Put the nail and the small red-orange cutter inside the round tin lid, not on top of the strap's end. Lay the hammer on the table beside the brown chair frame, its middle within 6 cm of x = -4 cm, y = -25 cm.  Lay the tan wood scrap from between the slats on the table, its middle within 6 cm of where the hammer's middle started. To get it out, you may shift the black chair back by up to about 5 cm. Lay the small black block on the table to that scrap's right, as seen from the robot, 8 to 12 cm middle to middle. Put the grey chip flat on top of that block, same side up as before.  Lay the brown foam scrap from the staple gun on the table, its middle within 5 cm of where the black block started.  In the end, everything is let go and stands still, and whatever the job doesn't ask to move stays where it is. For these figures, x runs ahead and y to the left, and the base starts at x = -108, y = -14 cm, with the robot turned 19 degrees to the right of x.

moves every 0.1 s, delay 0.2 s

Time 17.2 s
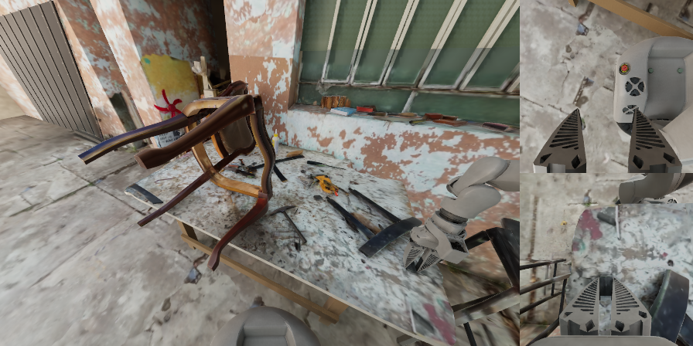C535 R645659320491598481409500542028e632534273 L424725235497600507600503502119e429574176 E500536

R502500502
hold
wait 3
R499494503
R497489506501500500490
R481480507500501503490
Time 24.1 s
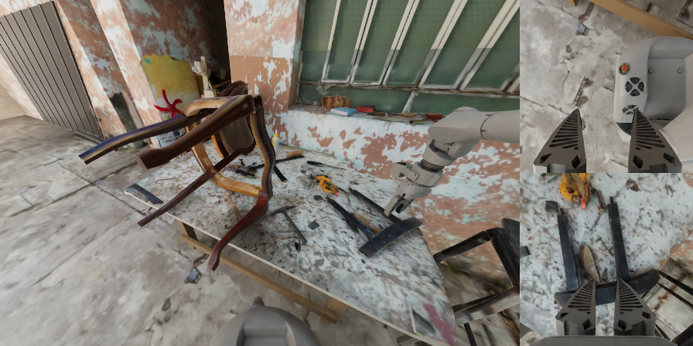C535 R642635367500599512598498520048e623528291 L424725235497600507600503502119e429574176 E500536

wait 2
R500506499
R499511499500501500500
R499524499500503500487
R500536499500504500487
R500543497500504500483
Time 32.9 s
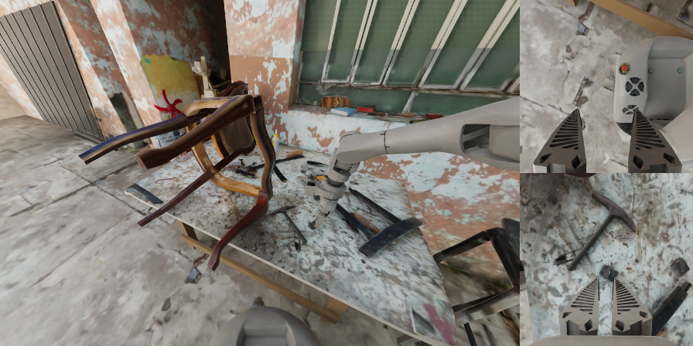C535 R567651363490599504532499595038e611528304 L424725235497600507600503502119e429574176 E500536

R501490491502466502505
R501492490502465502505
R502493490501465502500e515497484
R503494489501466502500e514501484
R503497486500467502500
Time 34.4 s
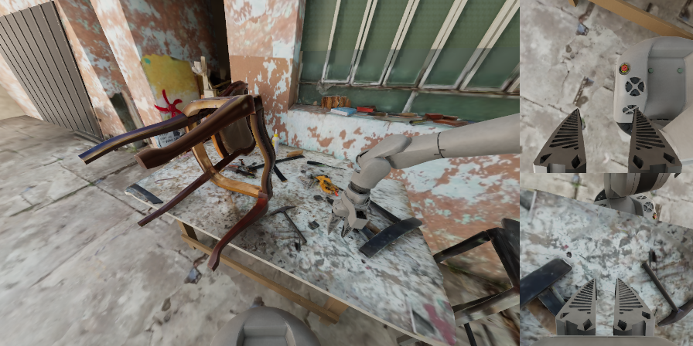C535 R582649347493599491401494510046e622523293 L424725235497600507600503502119e429574176 E500536

R500498493499485501500
R499498495500491501500
R498499498500496501500
R497498499
R498498500
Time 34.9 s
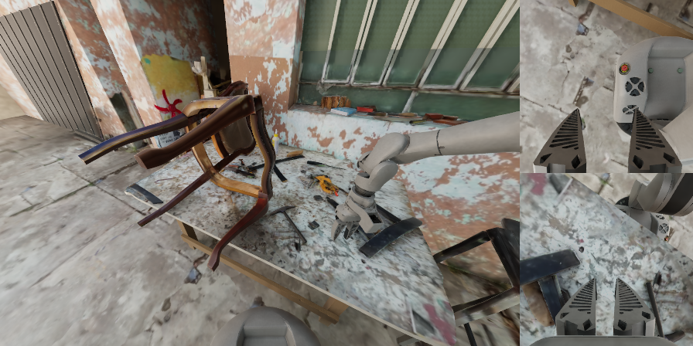C535 R584649344495599489401493487046e622523293 L424725235497600507600503502119e429574176 E500536

R498498500
R498498500
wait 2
B503501505
B506502511
B509504516
B512505518
B513505519
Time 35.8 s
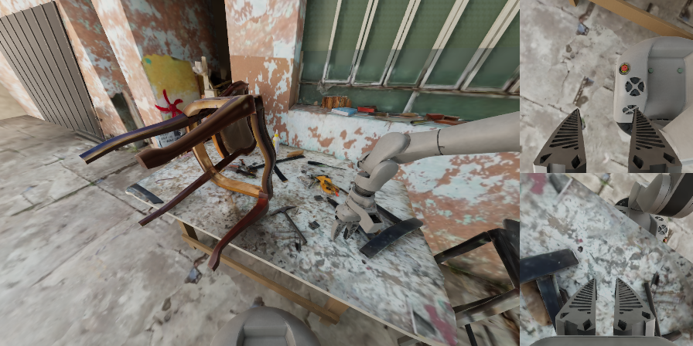C535 R582649345495599489401493485046e621523295 L424725235497600507600503503119e429574176 E500536

B514505519
B514505520
B514505520
B514506520
B514506519
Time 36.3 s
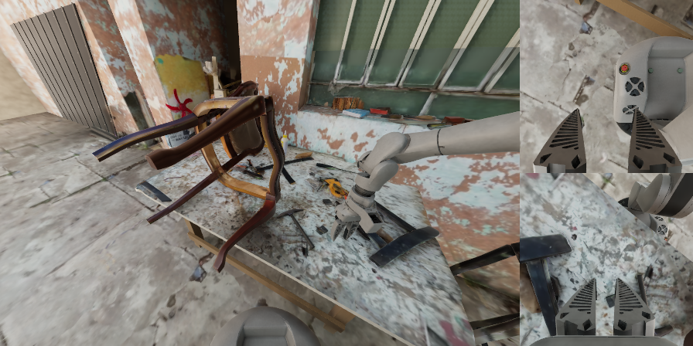C536 R579649345495599489401493486046e618523294 L420726236497600507600503502119e425575177 E500536

B514506519
B514505519
B514505519
B514505520
B514505520
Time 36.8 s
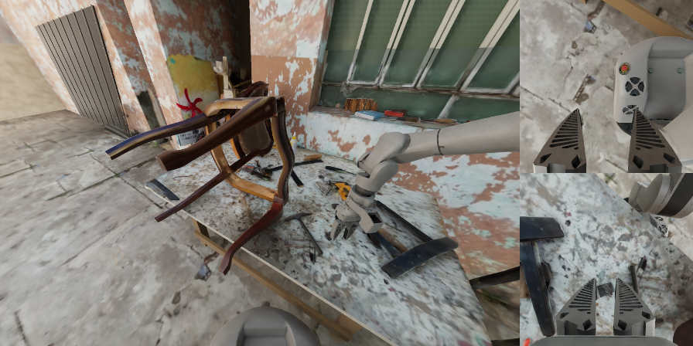C536 R580650346495599489401493486046e620524294 L422726236497600507600503502119e427576177 E500536

B514505520
B514505519
B514505519
B514505519
B514505519
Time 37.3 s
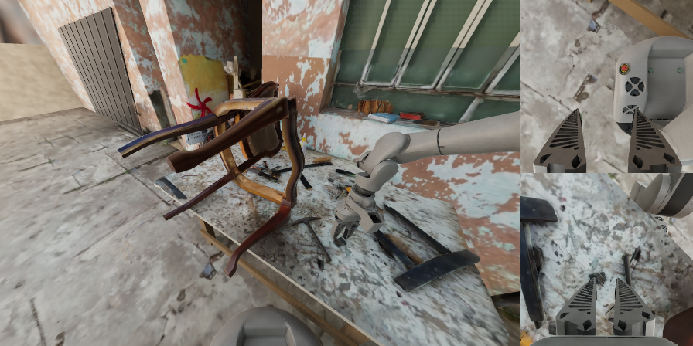C535 R583649346495599489401493486046e622523295 L424725236497600507600503502119e430574177 E500536

B514505520
B514505520
B514505520
B514505520
B514506519
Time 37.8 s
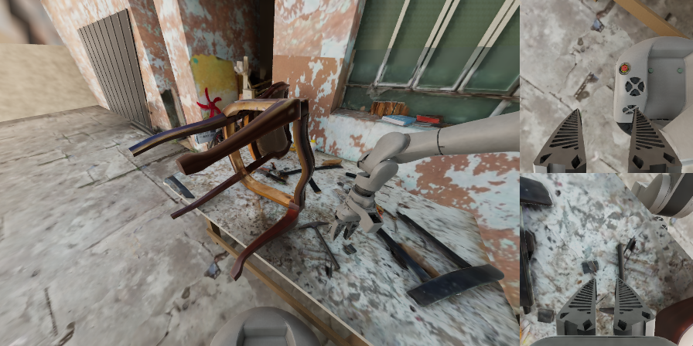C536 R582652345495599489401493486046e621526293 L423728236497600507600503502119e428577178 E500536

B514506519
B514505519
B514505519
B514505520
B514505520
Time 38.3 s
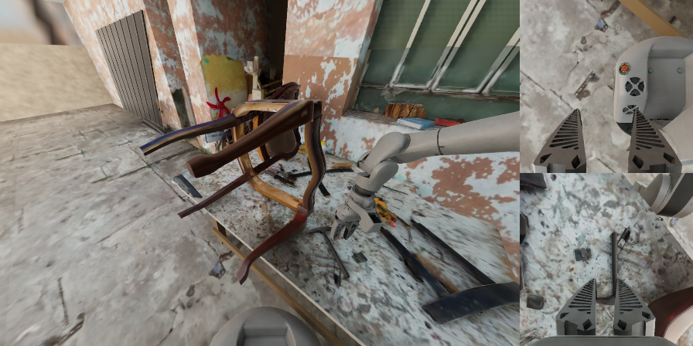C535 R581651348495599489401493486046e620525296 L422728239497600507600503502119e427577180 E500536

B514505520
B511504514
B508502508
B505501504
hold
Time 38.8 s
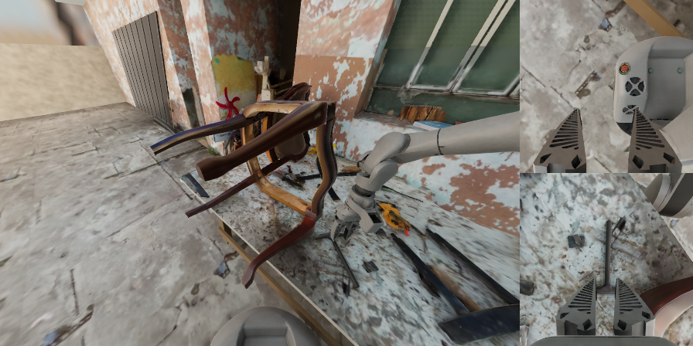C536 R583651344494599489401493487046e622525291 L423727236497600507600503501119e427576177 E500536

hold
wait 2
R500505499499501500496
R500511497497502500500
R500520495496502500491
R498527493496502501493
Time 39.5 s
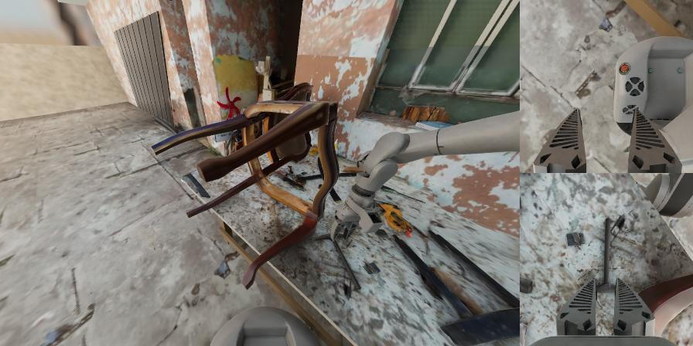C536 R584652343494599488401493489042e621526292 L423727236497600507600503500119e427576177 E500536

R498524494
R500518497
R500510499500500500465
R500505500500500500465
R500502501500500500486
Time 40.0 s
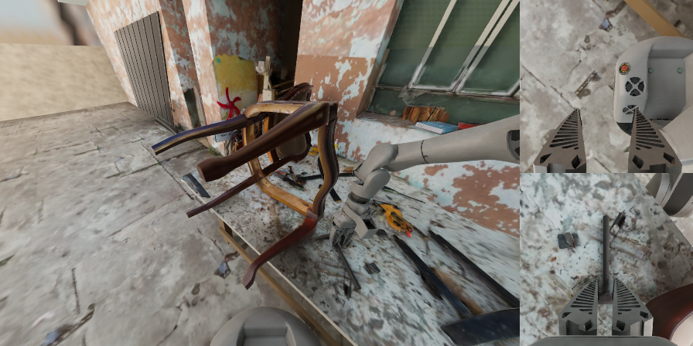C536 R583661341493599484401492491014e619530294 L423727236497600507600503500119e427576177 E500536

R500502500500500500488
R500502500500500500488
R500502500500500500488
R500502500
R500502500
R500502500
R500502500
R500502500
R500502500
R500502500
R500502500
R500496500
R500489501
R514480504500509499490
R528475507499518497490
R548479512499527495490
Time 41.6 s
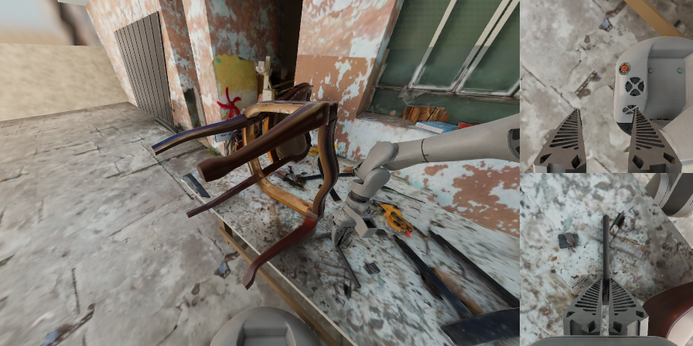C536 R586656341493598484400493500013e620528293 L423727236497600507600503501119e427576177 E500536

R558484516500532495490
R557488519500534495490
R549489521501535495490
R541492523501535495490e505506493
R535494524501535495490e503509496
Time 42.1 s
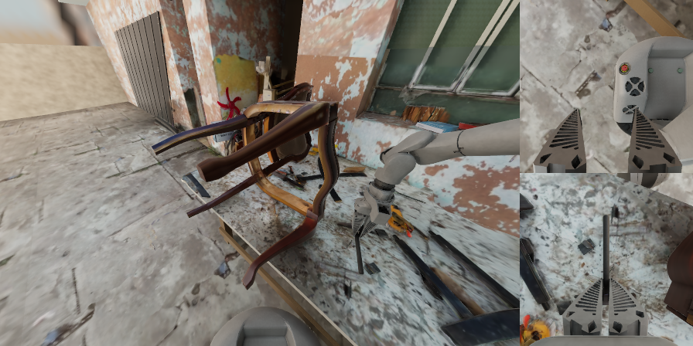C536 R607649347492599486413499549013e624527288 L423727236497600507600503500119e427576177 E500536

R527499523501535496490
R523502523501535497490
R517502527502534497490
R513503528502534497490
R506504530502534498490
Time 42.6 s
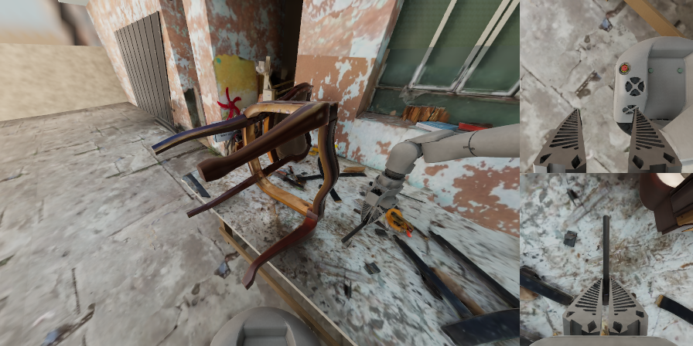C536 R618647361491599495459501591013e623529288 L423727236497600507600503500119e427576177 E500536

R502506530502535498490
R493509532502534499490
R486512535503533500490
R473517538504531500490
R464520539504530501490
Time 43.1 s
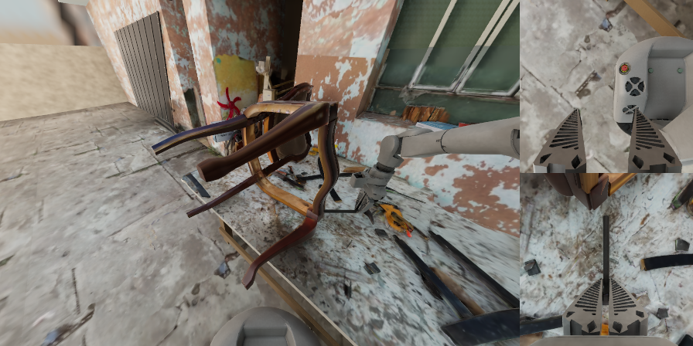C536 R614648379490599506520496598013e616534297 L423727236497600507600503500119e427576177 E500536

R464523532503524501490
R472526524502519501490
R485525511500510500490e475529511
R496522501499503499490e485523503
R503516494499501499517
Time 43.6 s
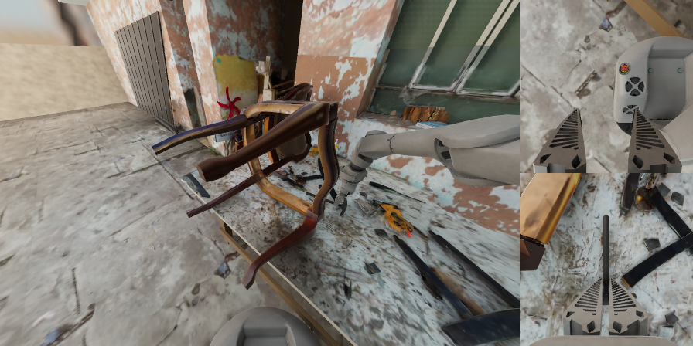C536 R597658396491598516555491583013e602544307 L423727236497600507600503501119e427576177 E500536

R502507496499500499517
R502502500500500499515
R502502499
R502502499
R502502499
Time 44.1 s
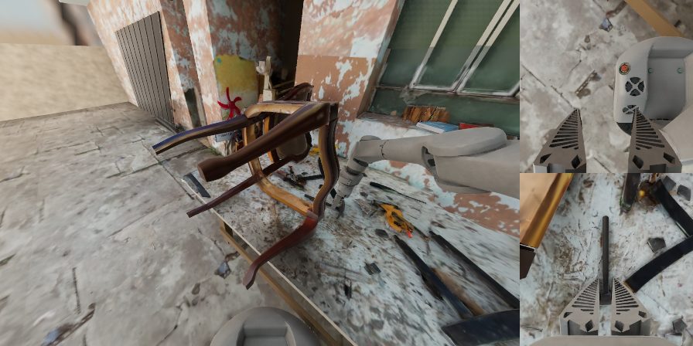C536 R598660395492598516556492583028e600548308 L423727236497600507600503500119e427576177 E500536

R502501499
hold
hold
hold
hold
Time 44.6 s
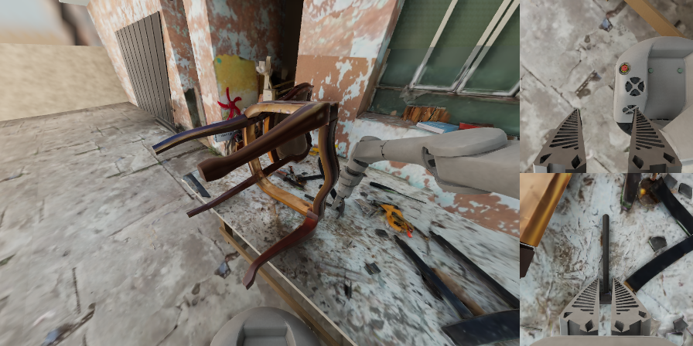C536 R598661395492599515556491583028e601547307 L423727236497600507600503500119e427576177 E500536

R500494500
R500488500
R499472496500500502506
R498460491499500503506
R496448482498500506515
R494442476498500509513
R514450471499504509514
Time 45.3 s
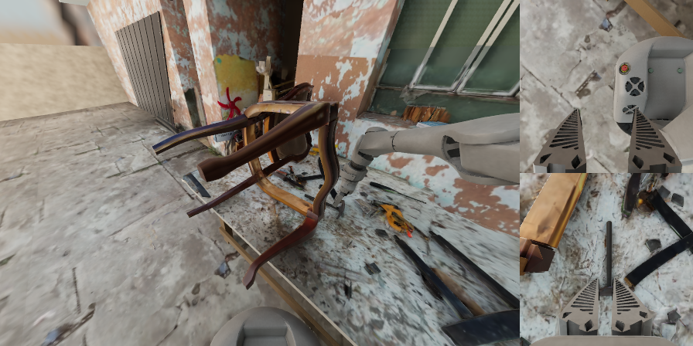C536 R596647390488598513555496583038e608539303 L423727236497600507600503500119e427576177 E500536

R533460468499507508509
R548474468499509506508e532496461
R555484472501510504505e527503462
R558495472500511503505
R558498474500510503500
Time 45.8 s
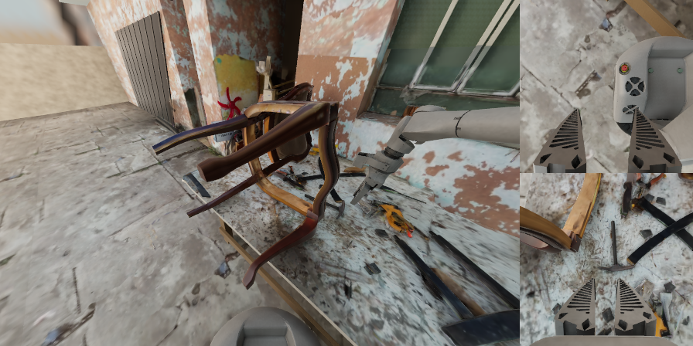C536 R616631373479597514565504576054e624531287 L423727236497600507600503500119e427576177 E500536

R559500479501510502500
R561503481501510501500
R562507487502510499500
R563512490502509497500
R554515497502508495500
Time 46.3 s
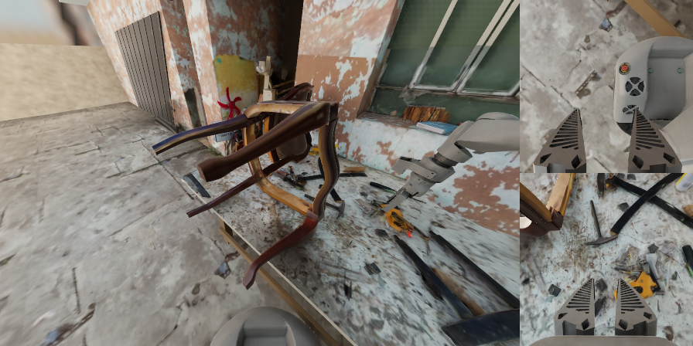C536 R647632365481596520578502563056e628535279 L423727236497600507600503500119e427576177 E500536

R543516505502506494500
R527512507502504496500
R516509505501502497500
R506505503
R500501502
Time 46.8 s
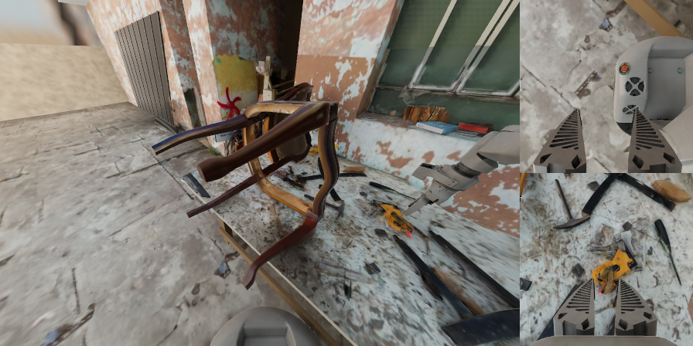C536 R664637366491597524583494556056e627538281 L423727236497600507600503500119e427576177 E500536

R498500502
R498499502
R498499502
R498499502
R498499502
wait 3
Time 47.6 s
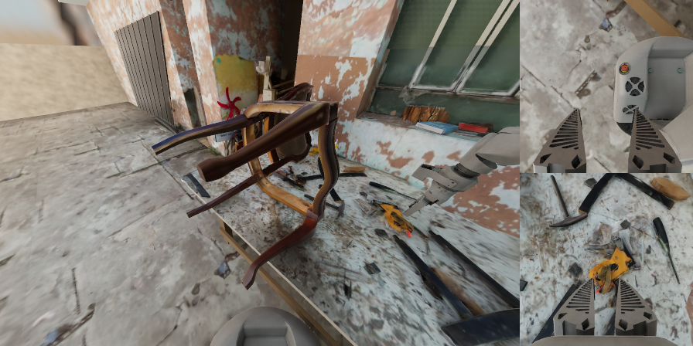C536 R664638367491597524583494556056e627540281 L423727236497600507600503500119e427576177 E500536

R499505501501499501500
R499510501502498502500
R500525497503497503500
R499536497504496503500
R500536495502497502500
R499530495
R499522496
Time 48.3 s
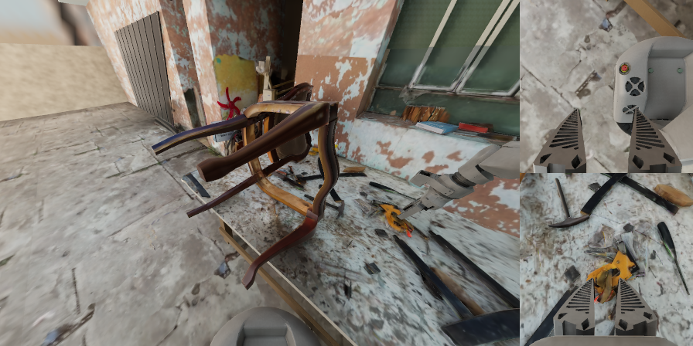C536 R662648369484594530580494560056e626545281 L423727236497600507600503500119e427576177 E500536

R499516498
R499509498
R499505496
R499502497
R499502497
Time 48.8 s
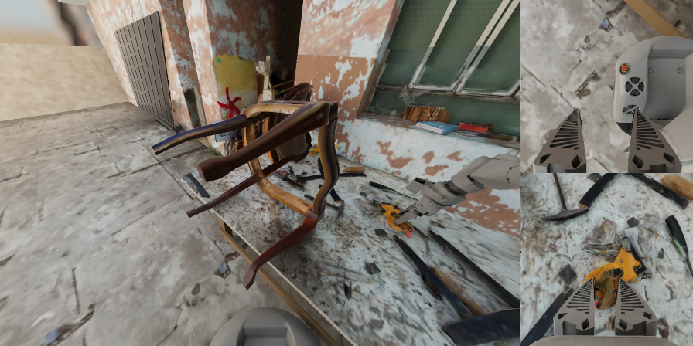C536 R662654369485594530580494560056e623551283 L423727236497600507600503500119e427576177 E500536

R499501497
R499501497
R501501498
R501500498
hold
hold
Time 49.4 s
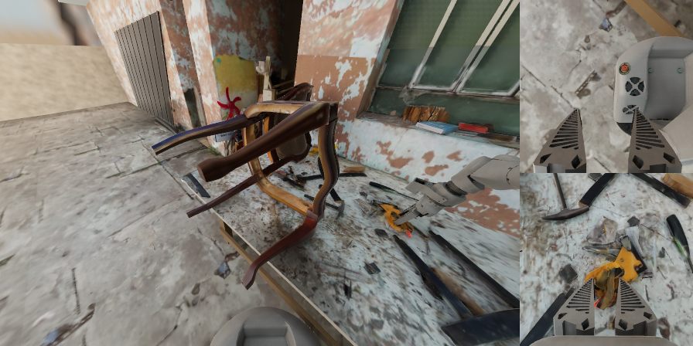C536 R662654368484594529580495560056e623551283 L423727236497600507600503500119e427576177 E500536

R502499501
hold
hold
hold
hold
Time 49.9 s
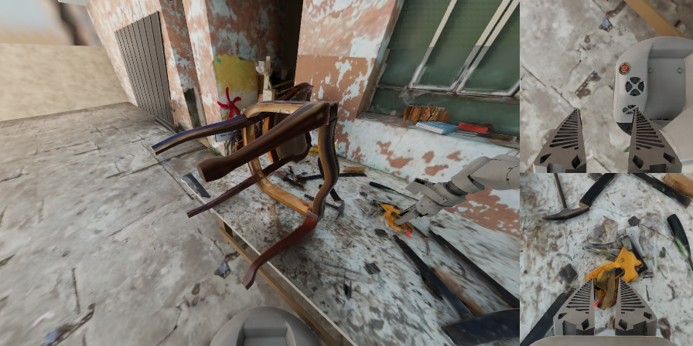C536 R662654368484594529580495560056e623551283 L423727236497600507600503500119e427576177 E500536

R500501500
hold
R499502499500500500460
R499502499500500500460
R501501499500500500460
R501500500500500500460
R500500500500500500460
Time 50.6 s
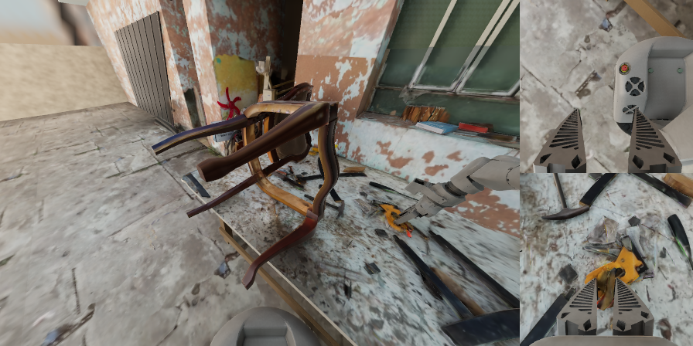C536 R662654368485594530580494560041e623551283 L423727236497600507600503500119e427576177 E500536

hold
hold
hold
hold
R500493500
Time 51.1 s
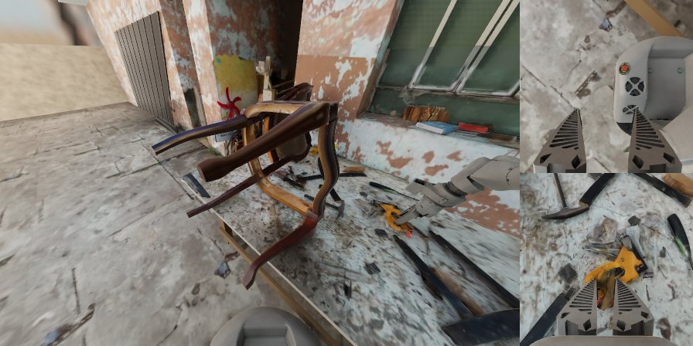C536 R662654368484594529580495560041e624549282 L423727236497600507600503500119e427576177 E500536

R501485500
R501479502500501498490
R498477504500502498490
R490482508502503497490
R485491509503503494490
R479495509504504494490
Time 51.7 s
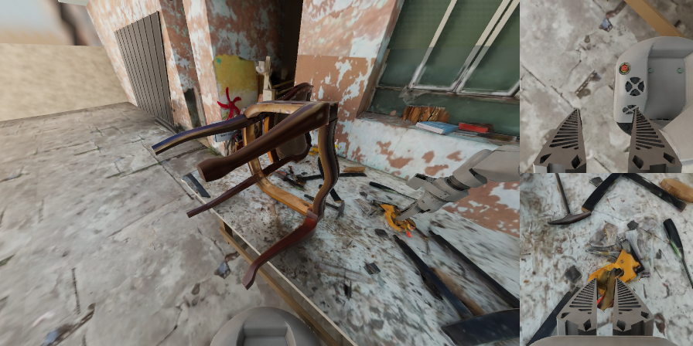C536 R658647369489595530581491558040e628543278 L423727236497600507600503500119e427576177 E500536

R477496509504504494490
R473497508503505493490
R470497508503506492490
R469495506502506492490
R470494503501505493490
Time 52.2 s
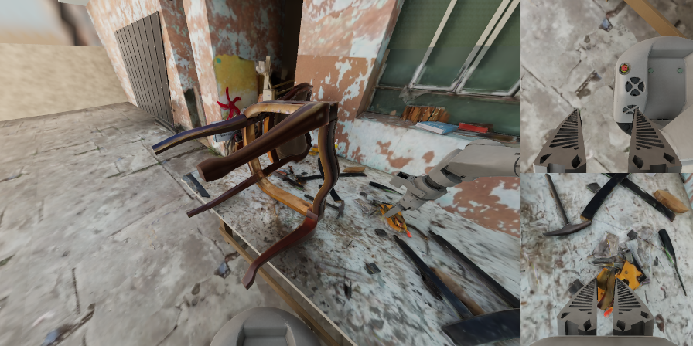C536 R645647373504593535584478550040e630538273 L423727236497600507600503500119e427576177 E500536

R472493499500505493490
R474492495499506493490
R476492489497506494490
R478493486496506495490
R482493483495506496490
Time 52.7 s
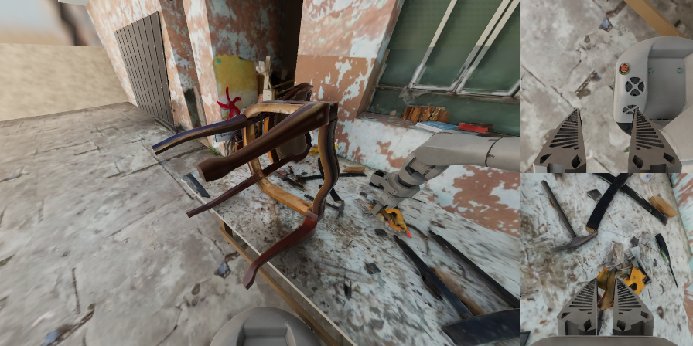C536 R631643371518593533586469540040e629537278 L423727236497600507600503500119e427576177 E500536

R485493481495506496490
R487493480494506496490
R489494478494506497490e494488513
R491495477493506497490e494485511
R492487486495506497490
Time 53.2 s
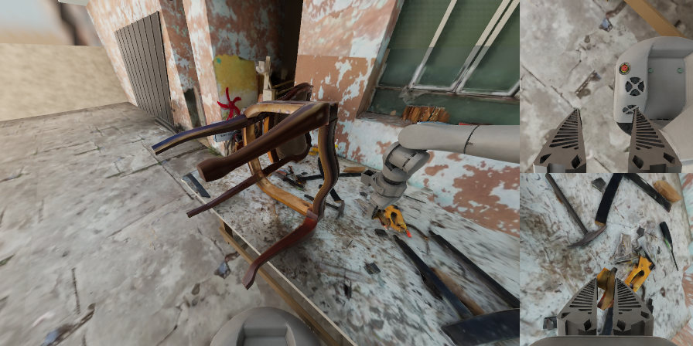C536 R624642359525595520589469534040e626535283 L423727236497600507600503500119e427576177 E500536

R493490480494507497490
R495494472492508497490
R495495468491508497490
R495495466490509497490e491476513
R495495465489509496490e489473515
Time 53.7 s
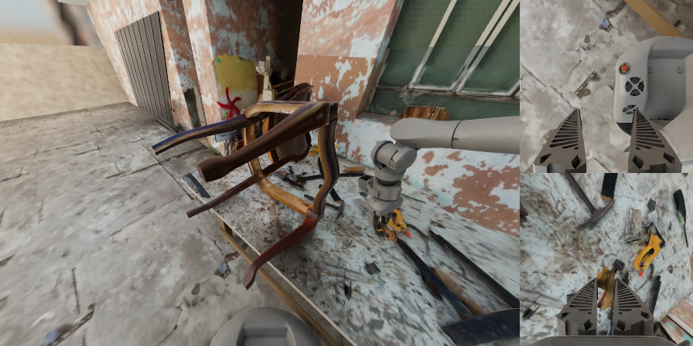C536 R618639344530595501592471526040e623530289 L423727236497600507600503500119e427576177 E500536

R493489473491509496490
R497493479493507497490
R500496487496504497490
R501498495498502498490e493486507
Re495488505
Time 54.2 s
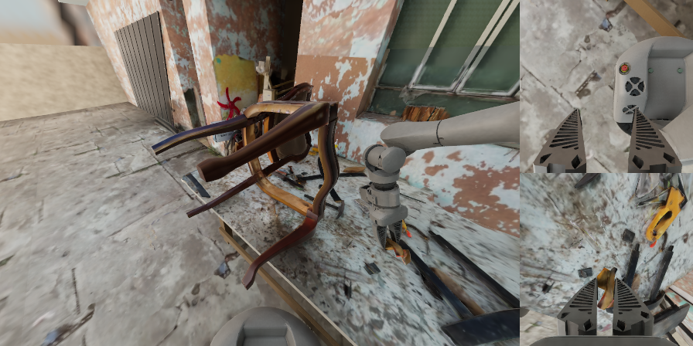C536 R616638326533592479594471519040e619522294 L423727236497600507600503500119e427576177 E500536

R501497508
R502499505
R502499503
R501500503
R501500502
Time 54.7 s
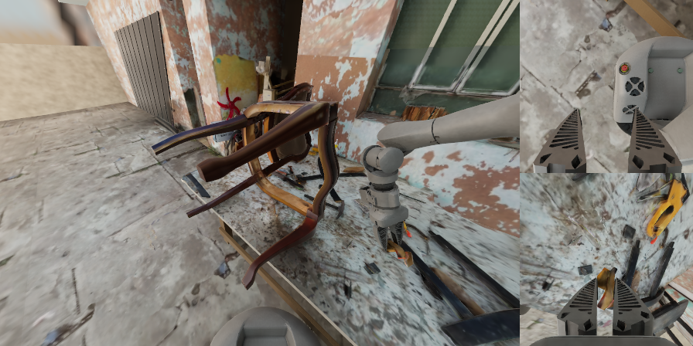C536 R616638327534592479594470518040e618520295 L423727236497600507600503500119e427576177 E500536

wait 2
B498499494
B494498488
B489497484
B486495481
B483495481
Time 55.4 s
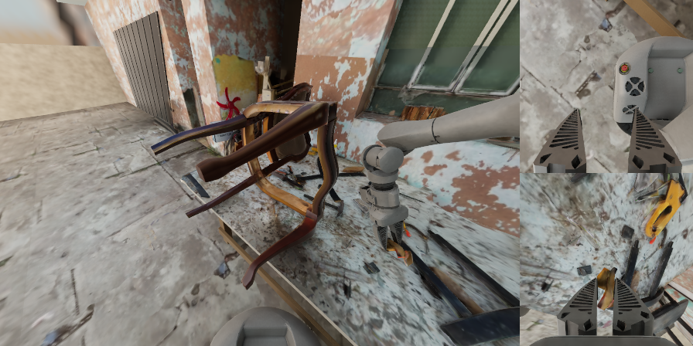C536 R617638326534592479594470517040e619520293 L423727236497600507600503499119e427576177 E500536

B482494480
B481494481
B481494481
B481494481
B481495480
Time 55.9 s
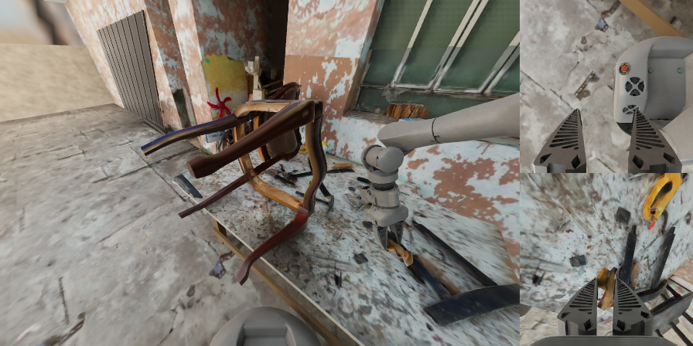C536 R615637324534592479594470517040e617519292 L421726235497600507600503500119e425575176 E500536

B482495480
B482495481
B482494481
B482494481
B481494481
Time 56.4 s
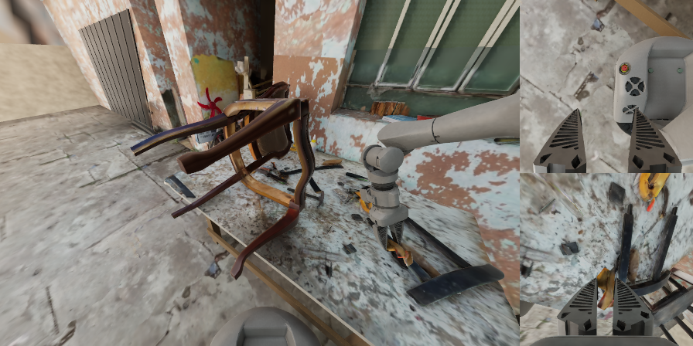C536 R617638326534592479594470518040e619520294 L423728236497600507600503500119e428577177 E500536

B481494480
B481494480
B481494481
B481494481
B481494481
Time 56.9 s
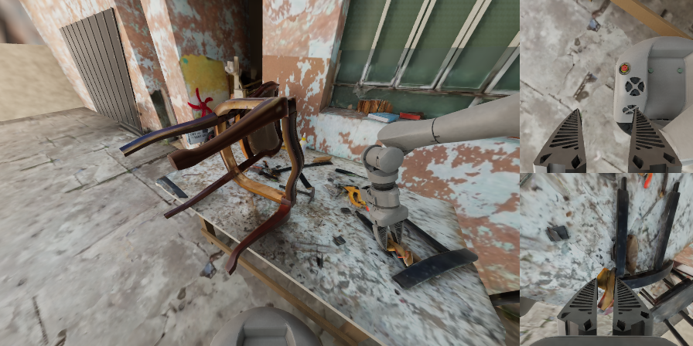C536 R617637323533592479594470517040e619519290 L423727234497600507600503499119e426576175 E500536

B481494481
B482495481
B482495480
B486496486
B490497492
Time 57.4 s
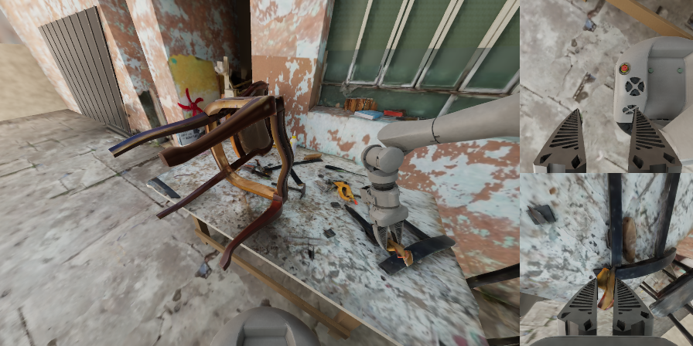C536 R615638329534592480593470519040e617520298 L423728237497600507600503501119e428577178 E500536

B494498496
hold
hold
hold
hold
